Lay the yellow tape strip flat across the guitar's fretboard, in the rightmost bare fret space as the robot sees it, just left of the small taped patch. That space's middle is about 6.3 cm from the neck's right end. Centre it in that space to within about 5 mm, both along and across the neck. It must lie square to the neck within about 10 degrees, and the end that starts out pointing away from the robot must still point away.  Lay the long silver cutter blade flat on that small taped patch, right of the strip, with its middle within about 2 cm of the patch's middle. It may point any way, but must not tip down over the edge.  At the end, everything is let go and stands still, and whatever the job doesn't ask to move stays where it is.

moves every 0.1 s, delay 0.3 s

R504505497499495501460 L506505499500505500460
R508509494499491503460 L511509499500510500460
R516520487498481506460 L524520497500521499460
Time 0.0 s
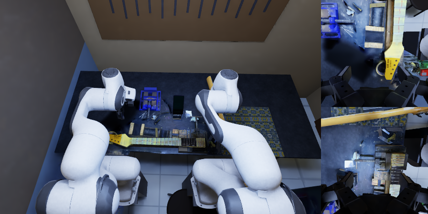C561 R567727369499600498499498400085e567641252 L445729373498600497497497400085e442640258

R524531480496473508462 L535531495500530499460
R530540475496466510478 L545541493500537499474
R532544473496462510488 L550547492500541499483
R531546473496460511500 L552549492499543499493
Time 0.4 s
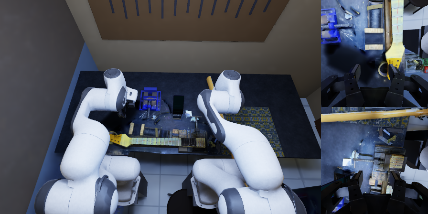C561 R570729368496600496510497401046e568641252 L448730373498600498485497401049e441640258

R530546474496459511500 L552550492498543499500
R530546475496459510500 L551550493498543499500
R531547476495459510500 L551550493498543499500
R531548476495458510500 L548553494498543499500
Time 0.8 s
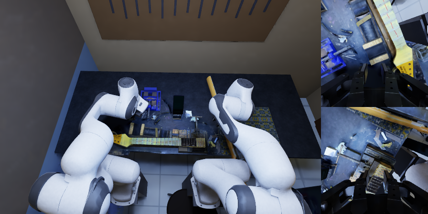C561 R579739359487599489545496411029e573641252 L462741371498600500447499415027e436639261

R531549476494458510500 L546556493497543499500
R528552476494458510500 L541559494497542499500
R524554476494458509500 L536561494497541499500
R518557475494458509500 L528558495497533499500
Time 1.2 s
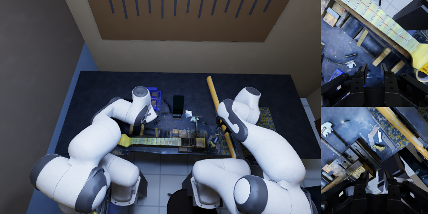C561 R588751351481596480577502437029e578640257 L476753368499600502415500447027e435636271

R514559474493458509500 L521553496497526500500
R509559474494466507500 L513540497497515500500
R508559475495474504500 L507529499497508500500
R507552477496484501500 L504517500498504500500
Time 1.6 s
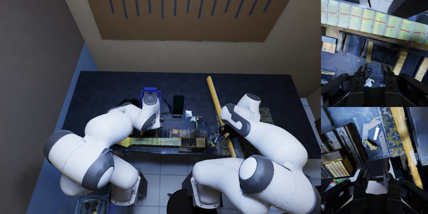C561 R594765343480593469596511473029e582637268 L487768367500600502401500484027e440633286

R507546478497490500500 L503509502
R506533483497494499500 L502505503
R504523488498496499500 L502505502
R502514493499497500500 L502505502
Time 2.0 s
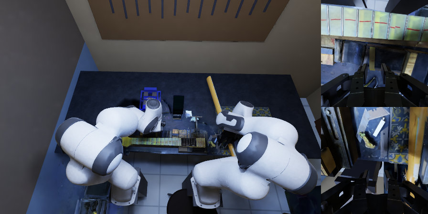C561 R595780337483591462599516495029e583634284 L489775365499600501400499494027e445633295

R500508497 L502505501
R499506497 L501505501
R499505498 L501504501
R499505498 L501503500
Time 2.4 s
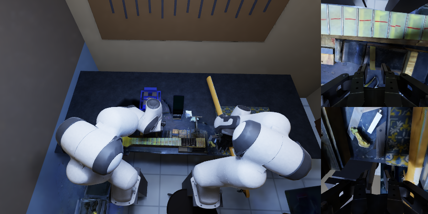C561 R597786334485591460599515498029e582634292 L489775366499600501400499495027e445633295

R499505498
R498505497
R498504497
R499503498
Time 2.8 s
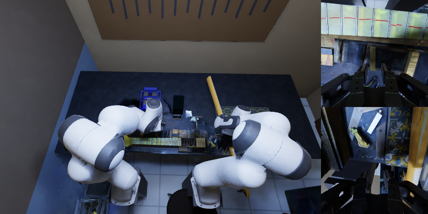C561 R597786334485591460599516499029e582634292 L489777366499600500400499495027e446633297

hold
hold
hold
hold
